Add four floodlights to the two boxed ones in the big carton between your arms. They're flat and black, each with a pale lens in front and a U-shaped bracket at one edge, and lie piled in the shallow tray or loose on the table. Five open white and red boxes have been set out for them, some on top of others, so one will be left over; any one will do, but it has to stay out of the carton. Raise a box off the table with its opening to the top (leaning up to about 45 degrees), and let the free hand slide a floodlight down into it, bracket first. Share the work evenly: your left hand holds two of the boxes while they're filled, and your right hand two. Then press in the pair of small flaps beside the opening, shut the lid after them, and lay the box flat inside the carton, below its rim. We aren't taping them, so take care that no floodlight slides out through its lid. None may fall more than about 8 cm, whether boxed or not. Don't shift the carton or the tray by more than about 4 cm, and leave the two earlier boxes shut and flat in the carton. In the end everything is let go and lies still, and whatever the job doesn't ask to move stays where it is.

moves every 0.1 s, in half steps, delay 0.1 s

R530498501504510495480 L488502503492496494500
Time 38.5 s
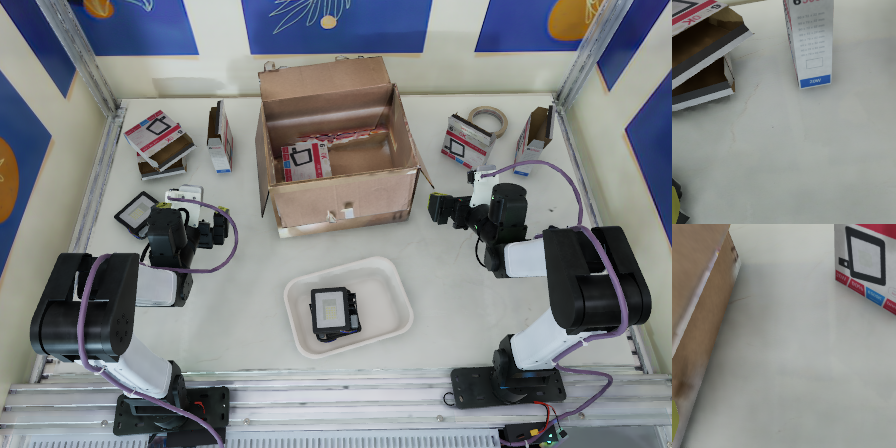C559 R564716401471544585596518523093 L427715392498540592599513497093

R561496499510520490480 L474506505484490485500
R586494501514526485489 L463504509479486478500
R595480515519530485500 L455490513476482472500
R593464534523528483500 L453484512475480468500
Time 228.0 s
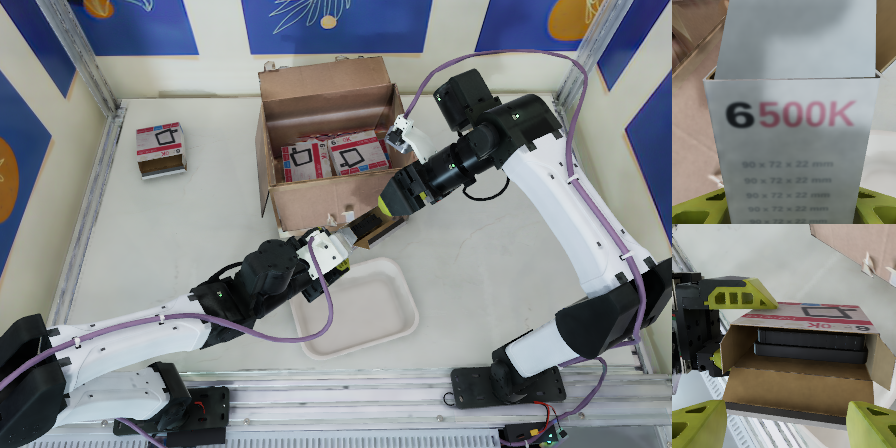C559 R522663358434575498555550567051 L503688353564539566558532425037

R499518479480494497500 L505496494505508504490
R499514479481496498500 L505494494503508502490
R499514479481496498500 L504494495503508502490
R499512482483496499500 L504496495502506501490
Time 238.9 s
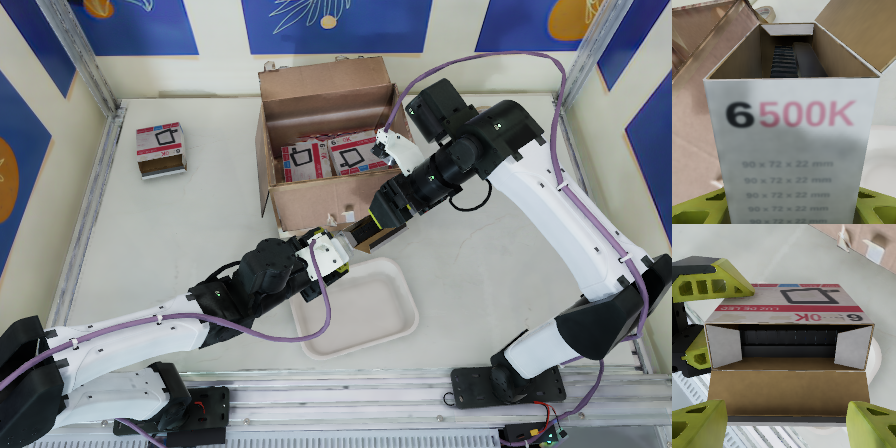C559 R521666355450586504567536565051 L503688352565539565554536424037

hold
R505514486505502509500
R512526474511504519500
R524540456511506516500
R526540454509504512500
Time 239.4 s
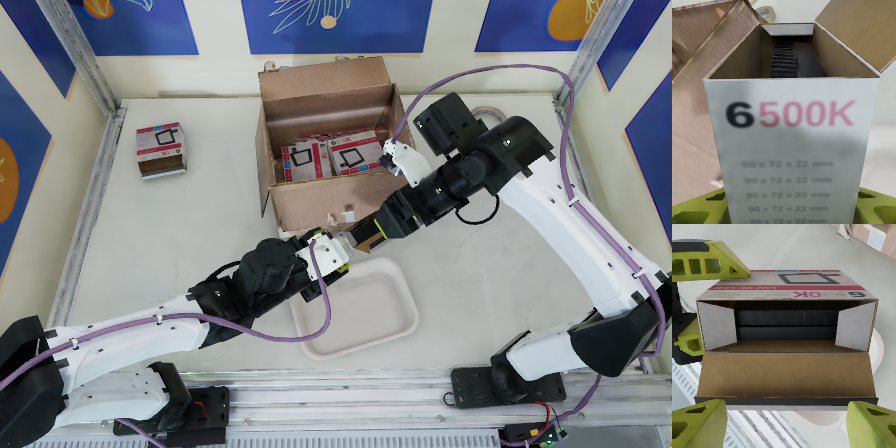C559 R524669351448585506567536565051 L503688352565539565554536424037

R519536466507502508500
R490556487
R465574503503502502500
R453572514
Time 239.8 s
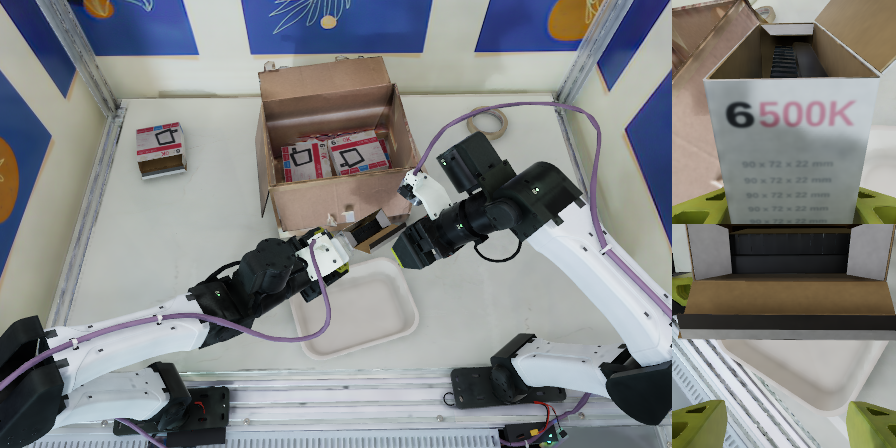C559 R528675343446583509566537565051 L503688352565539565554536424037

R456528544500502503500
R460480571498500503500
R457466581
R462472569
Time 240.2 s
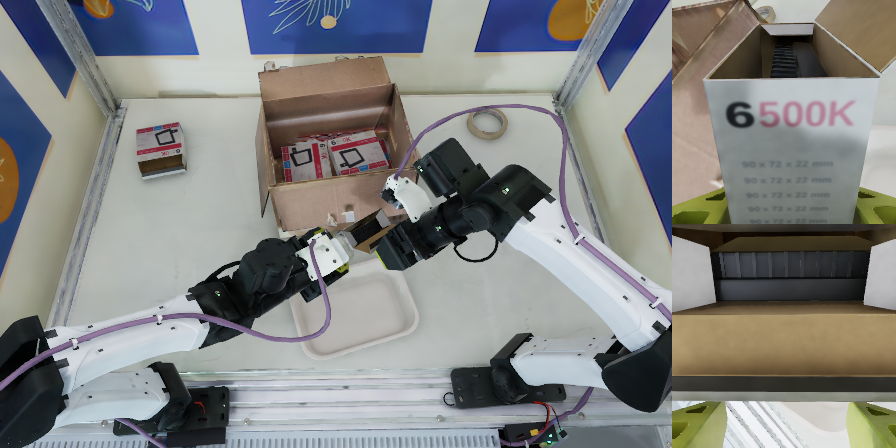C559 R522678347447584508567536564051 L503688353565539565554536424037

R452492549499496504500 L505498496
R441502540501496506500 L504498495
R445532531499496502500 L502498497
R452554526497498498500 L502498497
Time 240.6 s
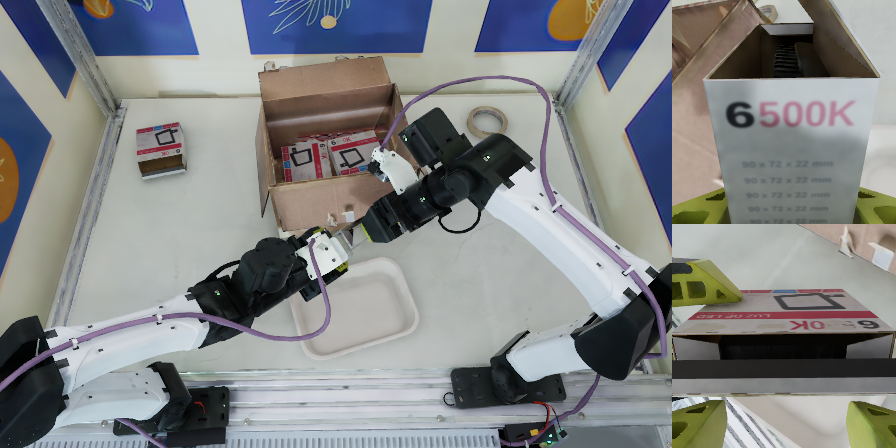C559 R517675355446584509567536565051 L502688353565539565555536424037

R470548519
R485540513495500496500
R517500501498500499500
R543466490499498502500 L502496501
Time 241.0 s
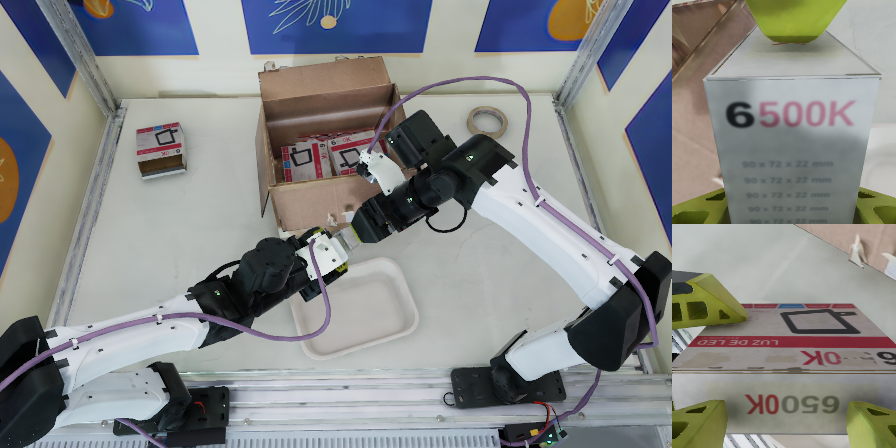C559 R514677356446584508566537565051 L502688353565540565554536424037

R552450485500500500500 L502496501
R551434484503500502500
R529456482
R515486487
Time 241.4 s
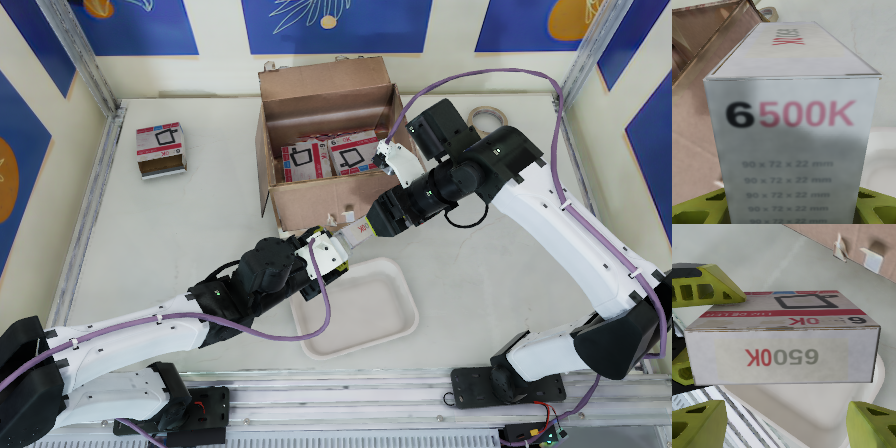C559 R520669355446583511568535564051 L503688353565539565555536424037

R506508492493496499500
R501510498494496501500
R499508502
R498506503
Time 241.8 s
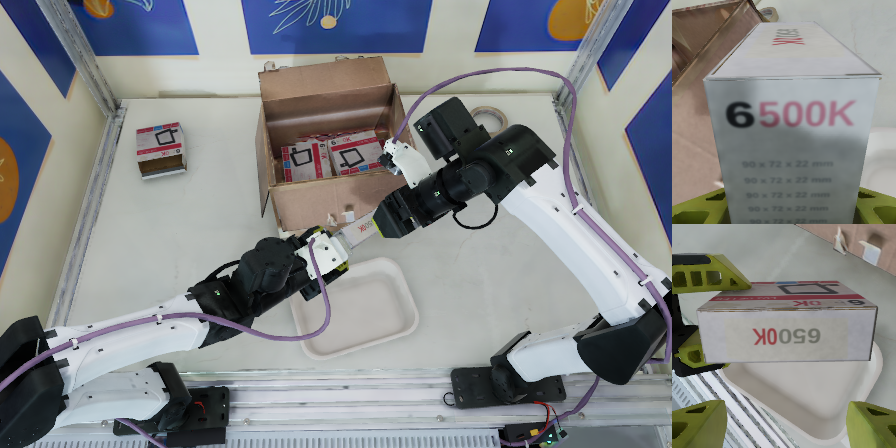C559 R522668353447584511568535564051 L503687353565539565555536424037

R496506502
R494508501
R496508499
R498508503
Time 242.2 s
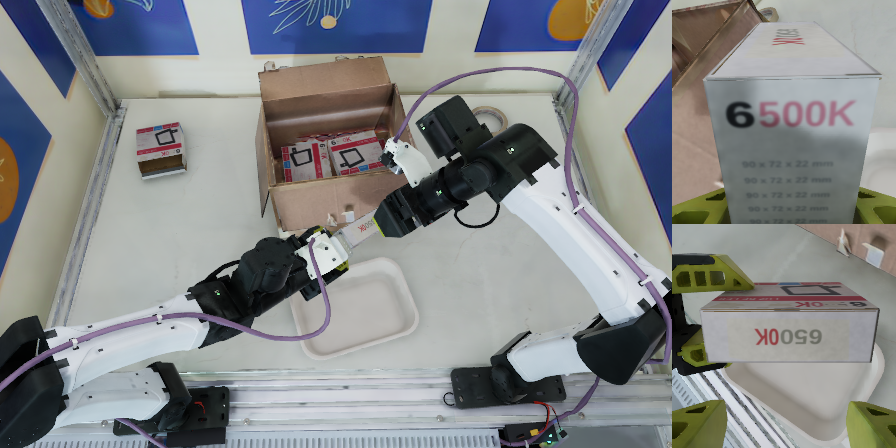C559 R522667353445583510567536565051 L503687353565538565555536424037

R498510503
R500508503
R500506500
hold
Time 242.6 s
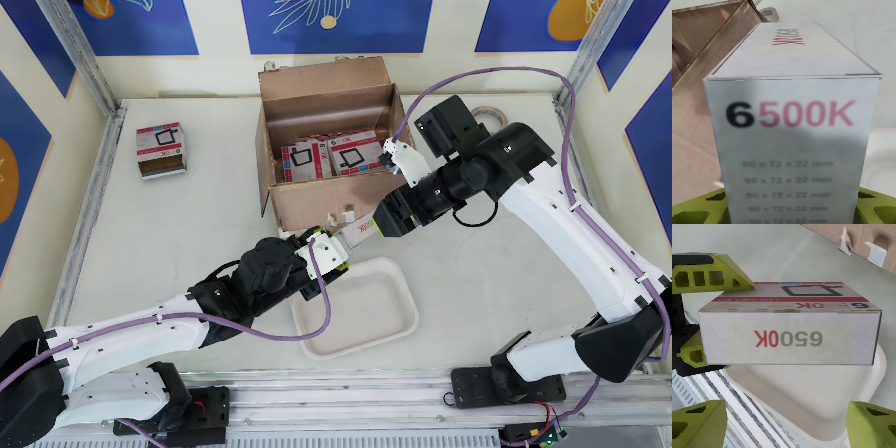C559 R521668354445583509566537565051 L503687353565538565555536424037

hold
hold
hold
hold
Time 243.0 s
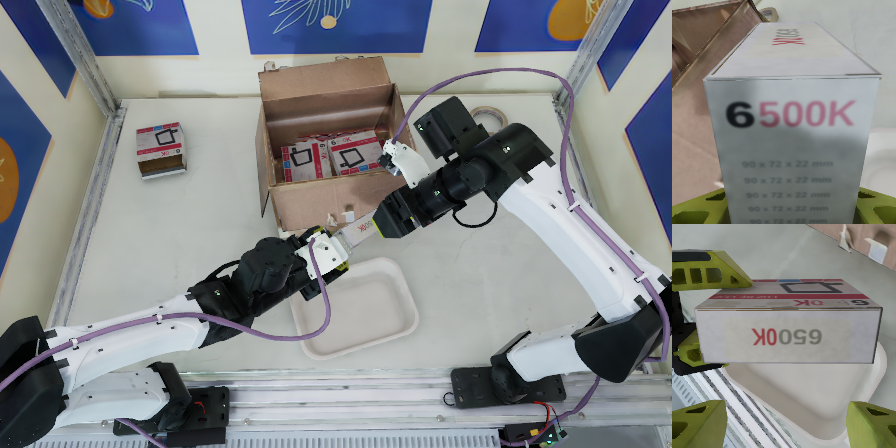C559 R521669353446584508567537565051 L503687353565538565555536424037

hold
R521504522506510495540 L501490506487498497490
R545510540512520491540 L503478510475498493490
R562514553515528487524 L504474511468498493490
R573508559521532486500 L500472523460494489490
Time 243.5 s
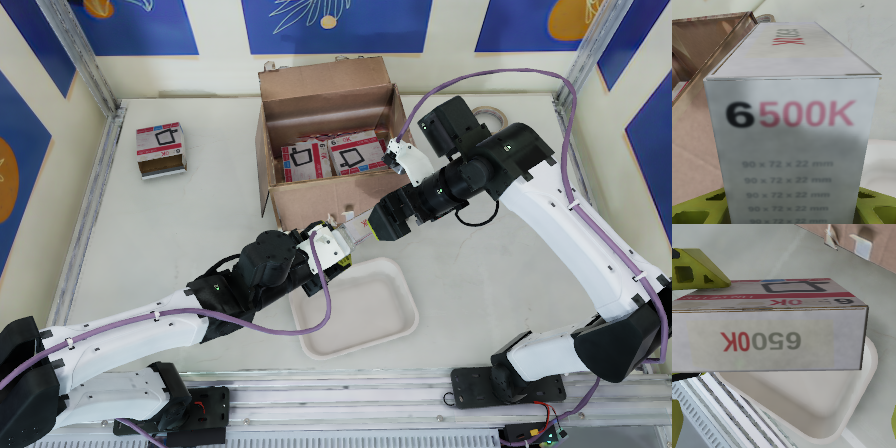C559 R526672357449585511572535559091 L505680354568537563556530423037

R579498559525534487500 L494476531455494490490
R580492557525534487500 L493478532453494489490
R578490556524532488500 L492476537455494486490
R577490555523532487500 L495478539457496484490
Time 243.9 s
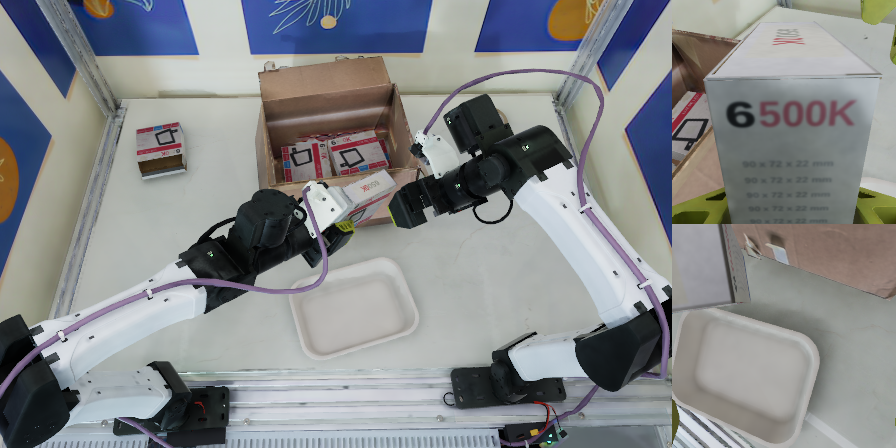C559 R536673364456587524582528550093 L505671361568540561561516422037

R578492553521532486500 L496480545457496484490
R564490542520524488500 L494492534463498489490
R551488535519520489500 L493496538461498488490
R544488529517516491500 L494500546458498485490
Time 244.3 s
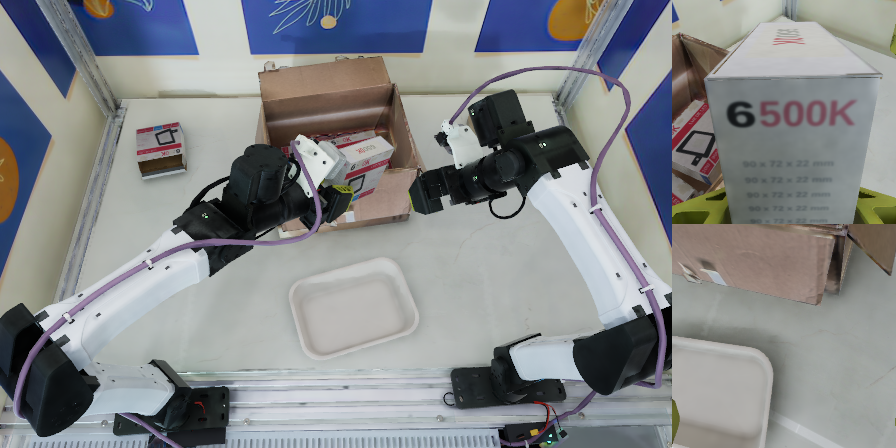C559 R546674371465587534590521538093 L504662371570541558564498423037

R545488527516516492500 L494496564455496483490
R552488530517520491500 L490506571451494482490
R555486533517522491500 L490514568446494481490
R546484528517518491500 L493524548450496486490
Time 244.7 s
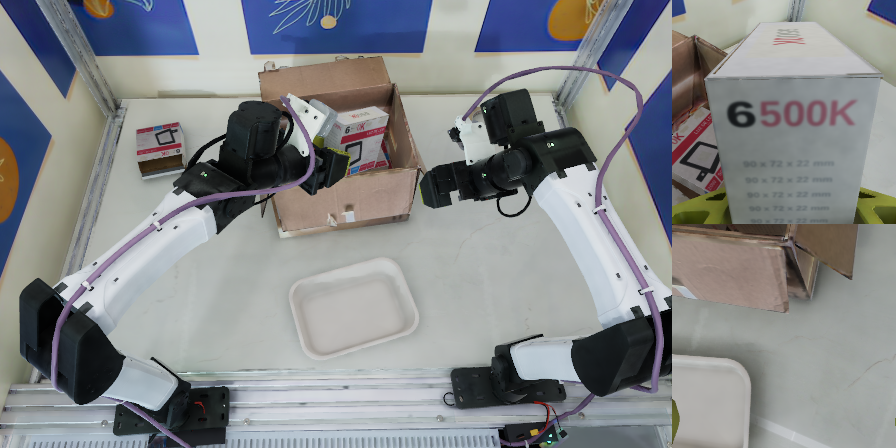C559 R551675374469587539593519532093 L504657383572542556567482428037

R551484532517520491500 L494538544444496487490
R557484534517522488500 L494548544439496488490
R566488539517526488500 L492556549433494486490
R569494541515526487500 L489566547429494488490
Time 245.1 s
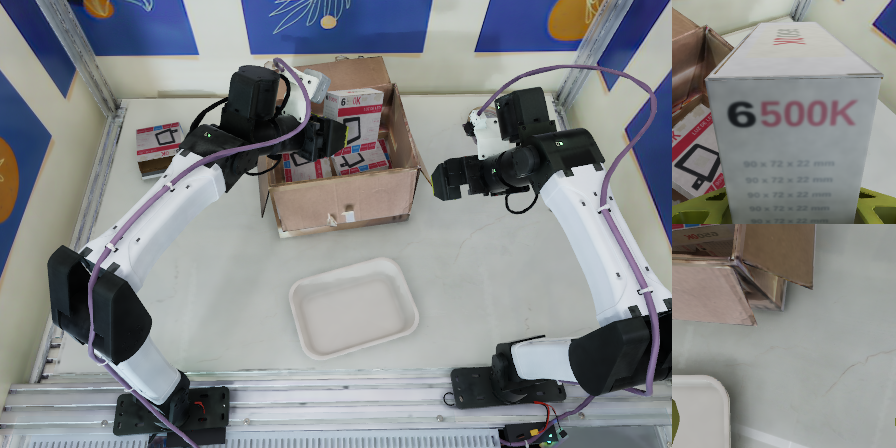C559 R558675378475586544596516524093 L503657395573547550567463436037

R560498537513522487500 L490574533424494487490
R551498532510518487500 L491576521424494487490
R542498530510516487500 L493578509423494485490
R542500530509516489500 L491578505424494487490
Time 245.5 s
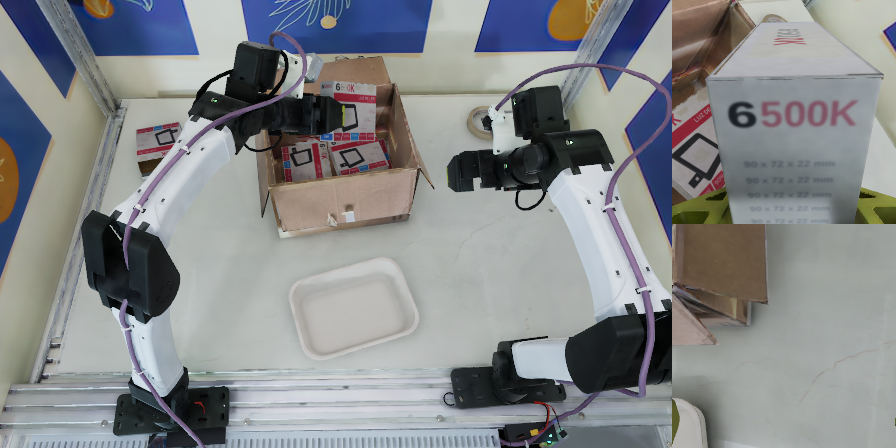C559 R565675382482585549598512515093 L502663405574553541567444452037

R544500532509516489500 L492578501424494487490
R545498533509516489500 L491576498424492487490
R544494532511516489500 L491576495423492485490
R544494532511516489500 L491576493423492485490
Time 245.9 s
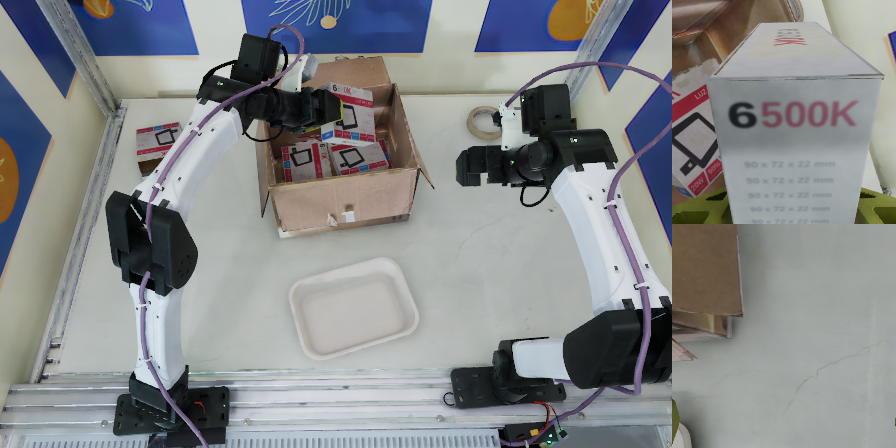C559 R570676385487585552599510508093 L502671411577558529564428474037

R542492530510516490500 L492576491423492485490
R542492528510516490500 L493576489424490484490
R540492526510516490500 L502568501432490480490
R540488526510514490500 L510560513440490473490
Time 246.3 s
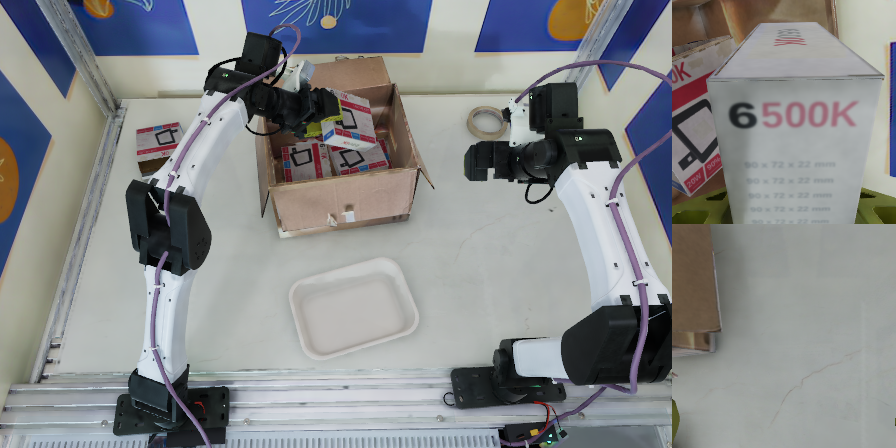C559 R574676387491584554600508504093 L502678415579558520560420493037

R539488525510514490500 L529548502458496475490
R537488524510514490500 L540540488473500479490
R533486523510512490500 L546532480486506482490
R526488518509510492500 L534524476488506486490
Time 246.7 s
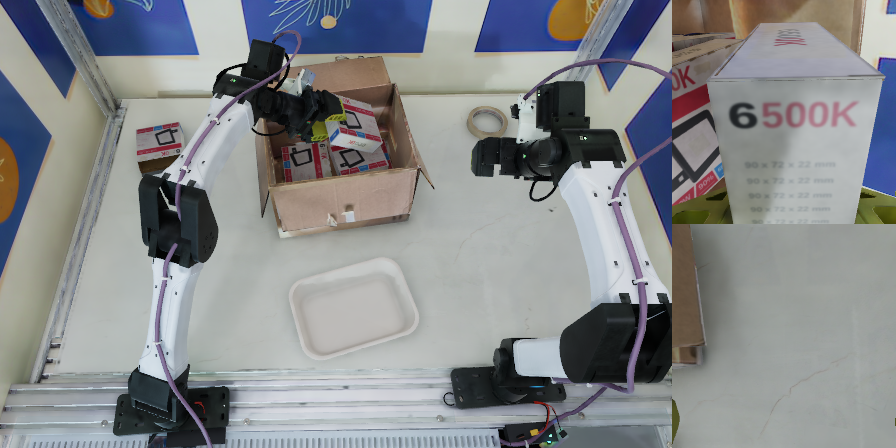C559 R578675389495582557600507500093 L505684419583553518553416507037

R525490517509510492500 L529514472490506490490
R525490517506510492500 L521512473492506494490
R526490515506510492500 L511514473491504495490
R525490514506510492500 L506518472490504497490
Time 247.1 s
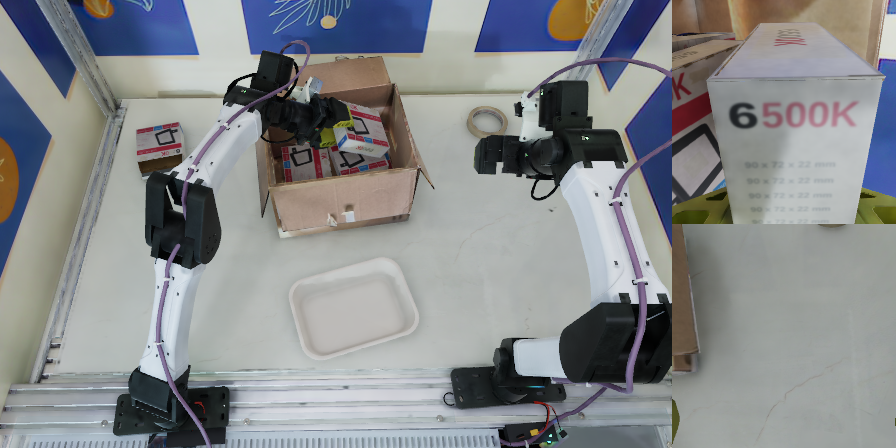C559 R579675390496581558600506498093 L508688420584551518551414507037

R523488516508508493500 L506518472488504499490
R522488514508508493500 L506512472490504500490
R526488512508510493500 L502508474490504500490
R527490511505510494500 L495512474488504499490
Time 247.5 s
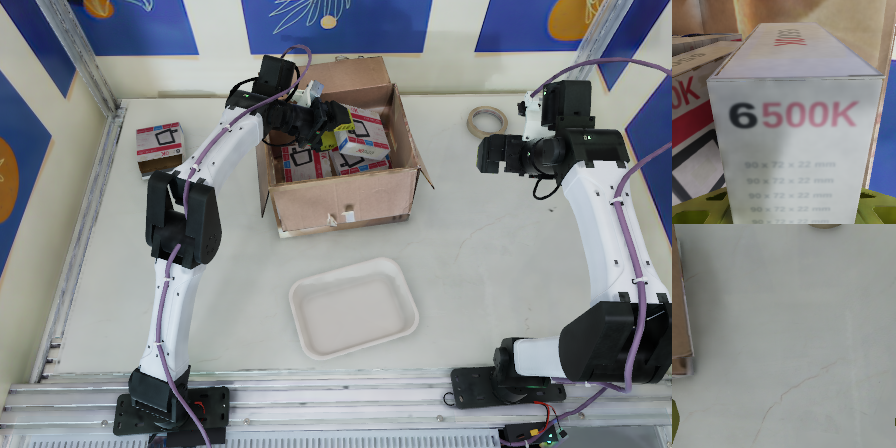C559 R581675390497581558600506497093 L509691420584551518551414507037

R524492511505510494500 L494512472487504500490
R520492510505508494500 L495512474487504500490
R515492509505506494500 L496508472487504500490
R515492509505506494500 L496510472487504500490
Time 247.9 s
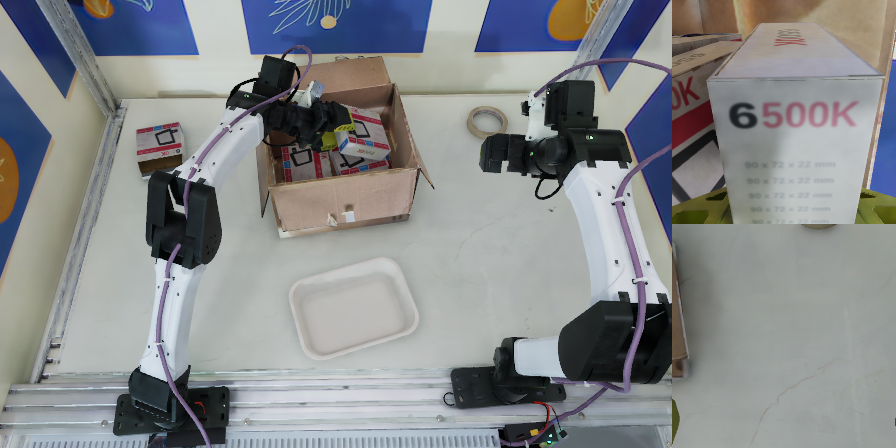C559 R582675390498581558600506495093 L509691420584551517551414507037

R515492509505506494500 L495508474488504499490
R515492509505506494500 L495508474488504499490
R514492508505506494500 L495508474488504499490
R511494509504504495500 L496506476487504500490
R506494505 L496506482490502500490
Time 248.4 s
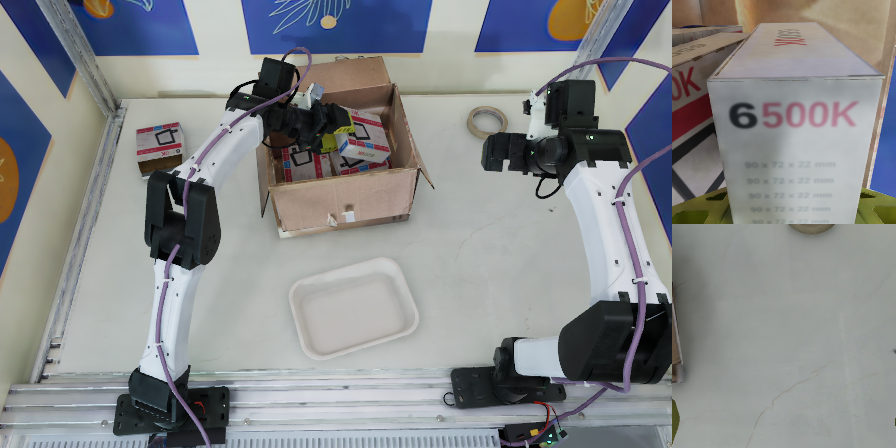C559 R583674391501580559600504494093 L509691418585551516550414508037

R503496502 L497504485492502501490
L499504489
L498502493
L498502496
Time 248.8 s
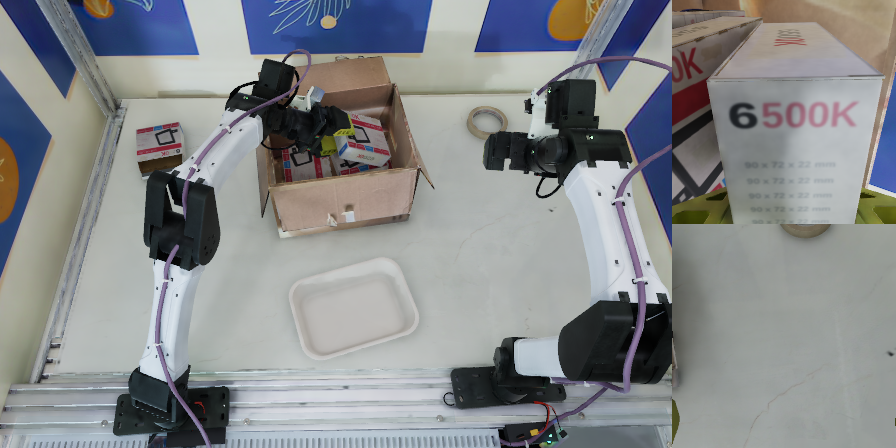C559 R584674391502580560600503493093 L509692417585551514550414510037

L498502496
hold
hold
hold
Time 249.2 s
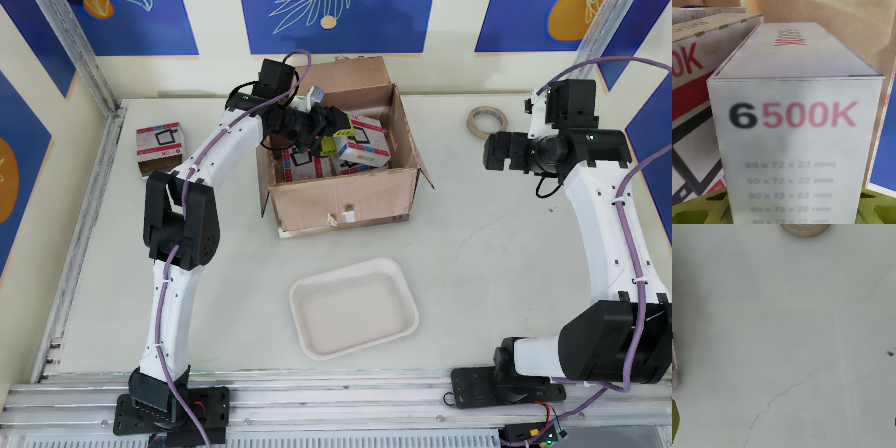C559 R584674391502580560600503493093 L509691416585551513550414510037

hold
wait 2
L500502500500500500520
L500500500500500500520
L485486506503500500537
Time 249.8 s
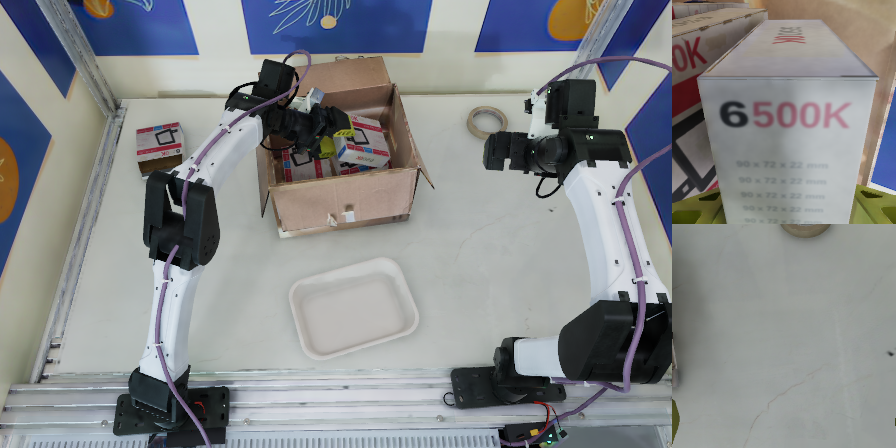C559 R584674391502580560600503493093 L508692415585552512551415511049

L472470514510500497524
L465464513511500496526
L457460517514500495515
L452456519515500497507
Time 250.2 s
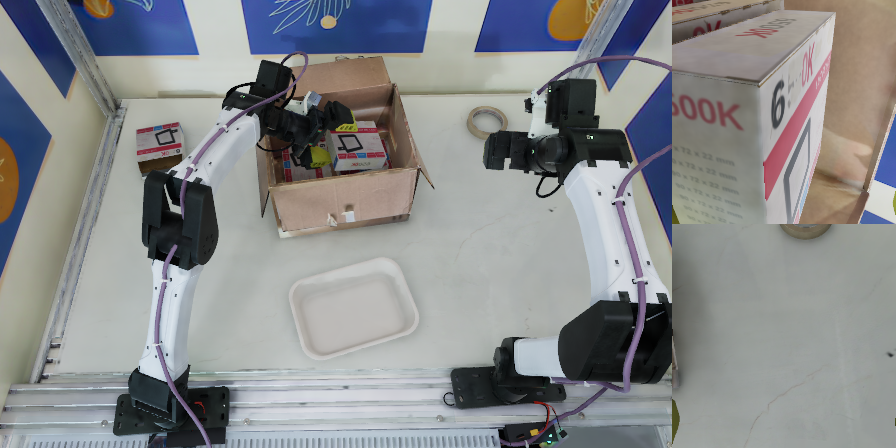C559 R584673391502580560600503493093 L506692414584553510551415514089

L454458517515500497500
L466462514515500497500
L476468512514500498500
L485478509506500499500
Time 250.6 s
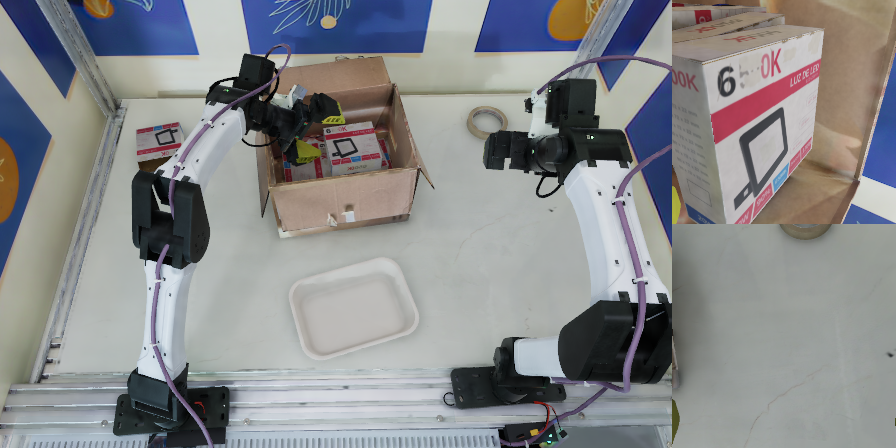C559 R584673391502580560600503493093 L500689416585552512550415513093

L488488509499500502500
L513478500493498509500
L536476490489494517500
L536504493487494517500
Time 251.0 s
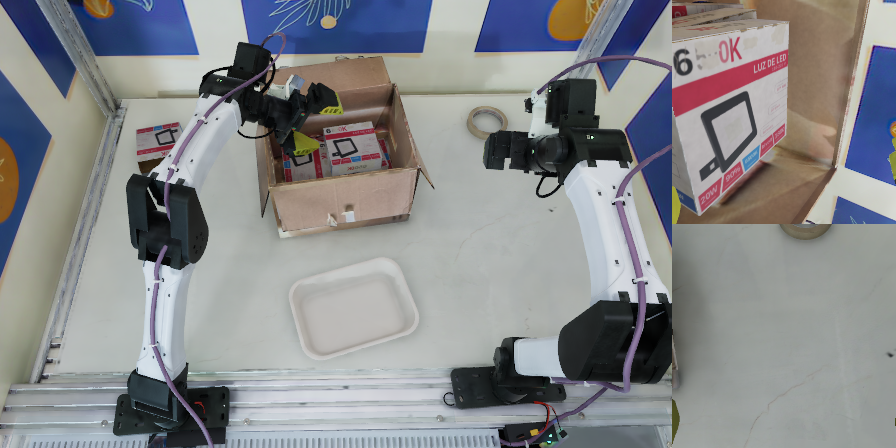C559 R584673391502580560600503493093 L500679415585551513550414512093

L532520495494482521500
L519522505504472521500
L474512510510460523500
L442466516524458521500
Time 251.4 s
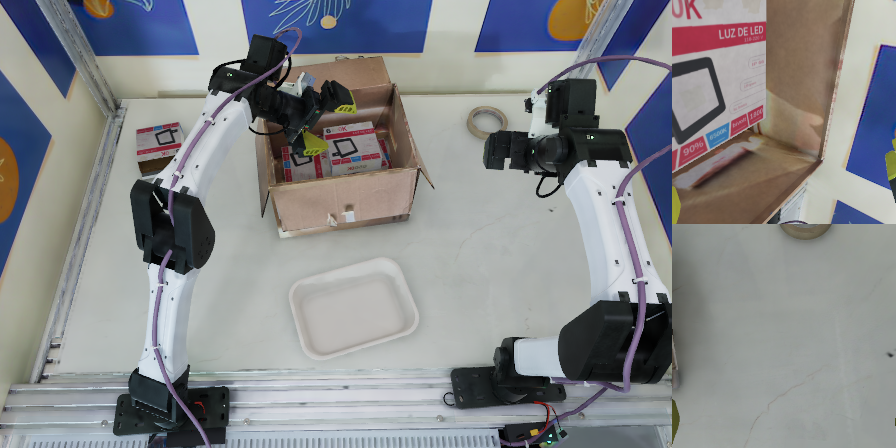C559 R584673391502580560600503493093 L504678410580559513556419518093

L427438522531458519500
L420450519526460518500
L409484513516460522500
L400512508506460525500
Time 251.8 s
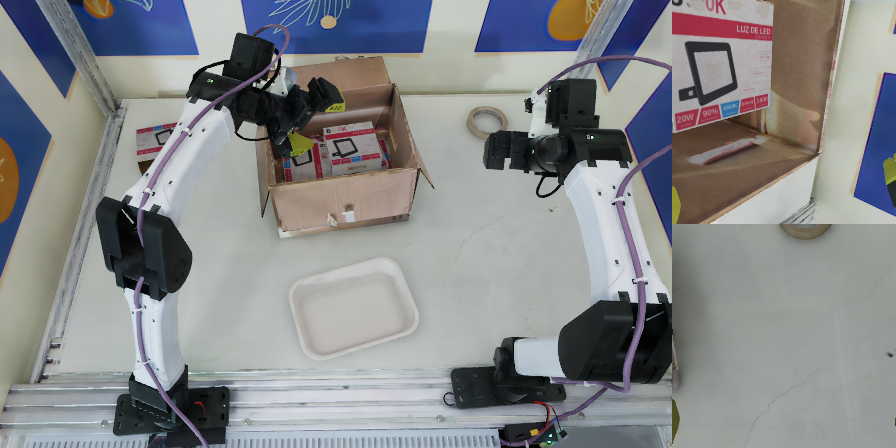C559 R584673391502580560600503493093 L497669404572563529560423520093

L415520515504466521500
L414518507504468521500
L411516497503468522500
L400516488502466524500
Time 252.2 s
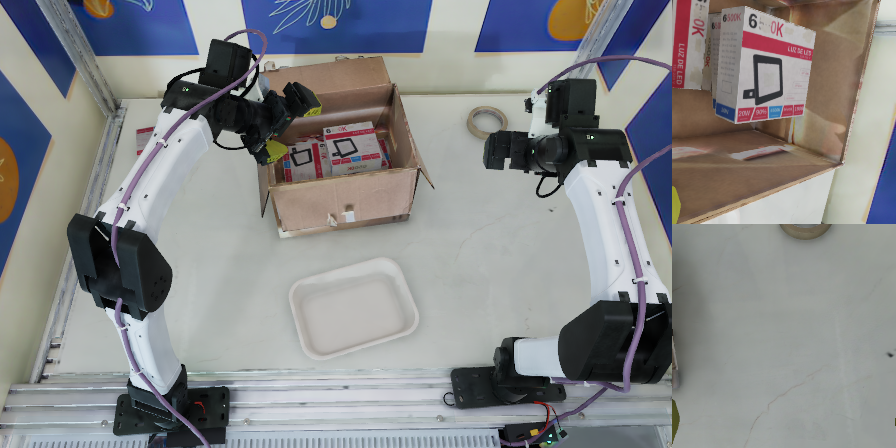C559 R584673391502580560600503493093 L485669402562569538563428527093

L414510494501470521500
L412514492503472522500
L409522490502472524500
L399532480501472528500
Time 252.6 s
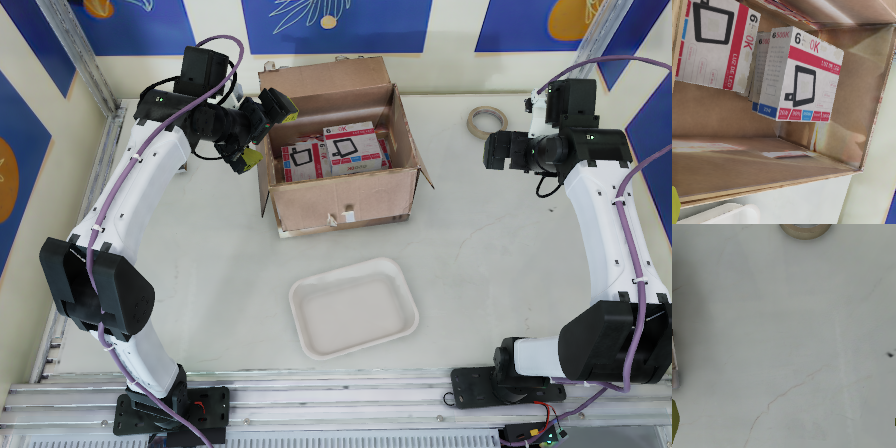C559 R584673391502580560600503493093 L474667397553573544565432534093

L411526487502476527500
L411522487505476526500
L408524484504476528500
L399530477502474530500
